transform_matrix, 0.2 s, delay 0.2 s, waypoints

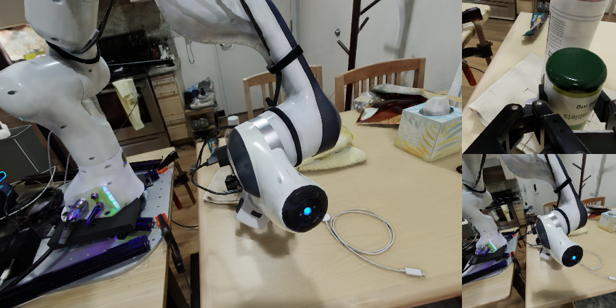R 364 -68 94, -10 90 -41, 99 13 4, 49. Camera 298 -599 480, 6 85 -52, 97 -17 -17
matrix: -0.091 0.991 -0.098 0.364 0.407 0.127 0.905 -0.068 0.909 0.043 -0.415 0.094; gripper: 0.049

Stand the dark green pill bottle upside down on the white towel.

matrix: -0.045 0.993 -0.110 0.359 0.420 0.119 0.900 -0.073 0.906 -0.006 -0.423 0.068; gripper: 0.009
